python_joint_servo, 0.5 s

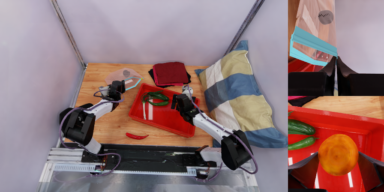R joints 29 75 41 -9 29 24, 329 -206 114, 80 -12 -59, -14 -99 1, 80. L joints -19 89 49 14 -24 -110, 455 193 173, 90 13 -41, 38 20 90, 2. Camera -166 32 995, 53 1 -85, 3 -100 1
right.servo_j([0.505, 1.301, 0.721, -0.161, 0.514, 0.412])
right.gripper.move(0.080)
left.servo_j([-0.329, 1.560, 0.851, 0.248, -0.427, -1.926])
left.gripper.move(0.002)

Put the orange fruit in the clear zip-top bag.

right.servo_j([0.520, 1.285, 0.767, -0.233, 0.546, 0.448])
right.gripper.move(0.040)
left.servo_j([-0.343, 1.525, 0.856, 0.179, -0.427, -1.968])
left.gripper.move(0.000)
